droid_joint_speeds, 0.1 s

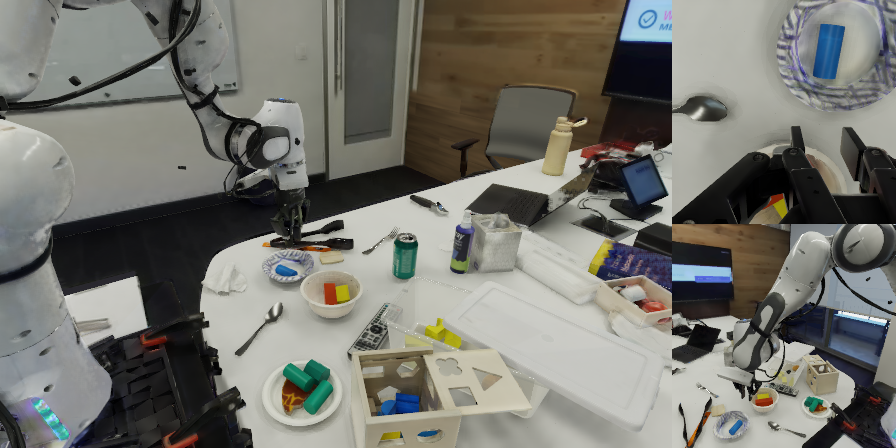R joints 46 38 -13 -117 17 154 80, 505 311 152, 2 1 -100, 87 49 3, 33. Camera 137 -514 651, 46 76 -45, 86 -51 0

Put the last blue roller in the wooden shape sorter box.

[0.08, 0.49, 0.07, 0.47, 0.08, 0.03, 0.18, 0.53]
